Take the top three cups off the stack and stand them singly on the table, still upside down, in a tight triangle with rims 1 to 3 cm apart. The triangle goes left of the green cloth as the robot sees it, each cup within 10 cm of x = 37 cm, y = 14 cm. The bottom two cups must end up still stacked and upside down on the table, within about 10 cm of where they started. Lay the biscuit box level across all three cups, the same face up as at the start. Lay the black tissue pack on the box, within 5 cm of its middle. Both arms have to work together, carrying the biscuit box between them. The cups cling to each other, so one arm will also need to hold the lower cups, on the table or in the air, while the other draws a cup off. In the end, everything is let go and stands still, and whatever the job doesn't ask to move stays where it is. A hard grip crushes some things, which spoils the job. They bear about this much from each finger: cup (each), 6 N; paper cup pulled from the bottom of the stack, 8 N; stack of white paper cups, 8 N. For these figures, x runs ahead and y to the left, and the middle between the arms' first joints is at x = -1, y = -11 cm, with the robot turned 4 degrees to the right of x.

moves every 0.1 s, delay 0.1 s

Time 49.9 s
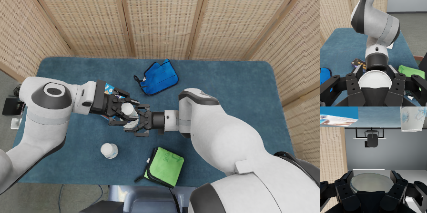C570 R465675300400500500500499400070e539574236 L481650302587549499499500400048e430551204

L491436497
L485432495
R502499501 L485450494
R502499501 L487471494
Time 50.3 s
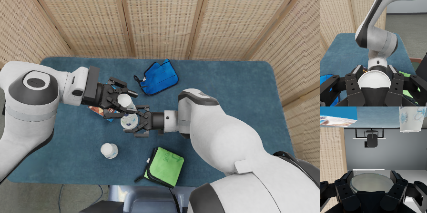C570 R465675300400500500500499400070e539574236 L481633303587549499499500400048e430550196

R502499501 L491489494
R502499501 L495500495
R502499501 L495502495
R502499501 L495502495
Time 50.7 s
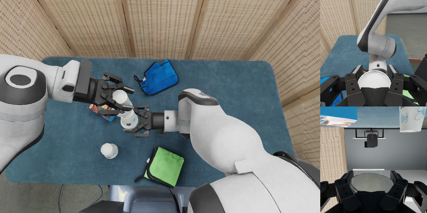C570 R465675300400500500500499400070e539574236 L479627303587550500499501400048e429550192

L495502496
L496501496
L498500497
L500499497
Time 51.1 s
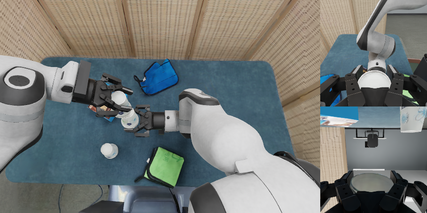C570 R466675300400500500500500400070e539574236 L478628302587550500500499400048e429550192

L500498498
L501498498
L501498499
hold
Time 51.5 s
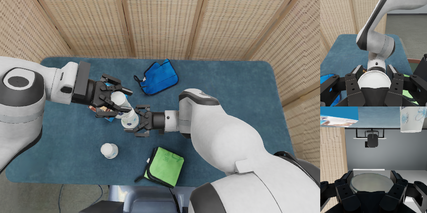C570 R466676300400500500500500400070e539574236 L478628302587550500500499400048e429550191

hold
hold
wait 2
L486501497
L471501494
